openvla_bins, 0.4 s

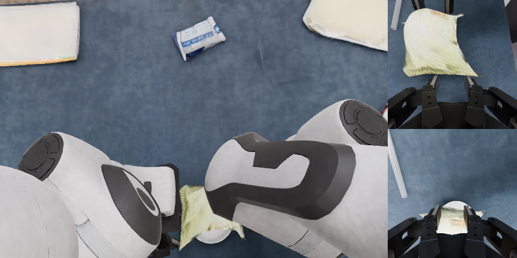R 91 132 792, -30 42 86, -4 89 -45, 36. L -38 166 788, 41 41 82, 2 89 -45, 40. Camera 842, 0 -45 -89

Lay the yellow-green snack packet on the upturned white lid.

127 134 133 128 128 128 109 126 133 133 128 128 128 121
